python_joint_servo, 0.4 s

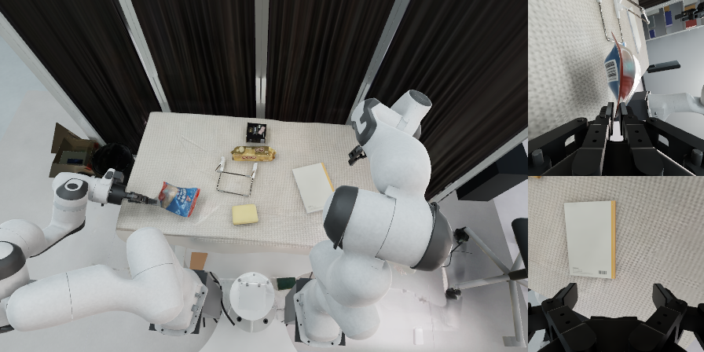R joints -64 -6 45 -132 16 119 -92, 453 -367 230, -7 20 -98, 32 -92 -21, 85. L joints 118 61 -61 -130 8 103 6, 296 400 85, -2 -94 -35, -23 -33 91, 7. Camera -122 -34 1190, 45 1 -89, 7 -100 2
right.servo_j([-1.114, -0.107, 0.778, -2.298, 0.273, 2.070, -1.614])
right.gripper.move(0.085)
left.servo_j([2.053, 1.059, -1.065, -2.261, 0.139, 1.789, 0.101])
left.gripper.move(0.007)

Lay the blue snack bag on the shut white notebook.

left.servo_j([2.186, 0.878, -1.268, -2.319, -0.039, 1.674, 0.091])
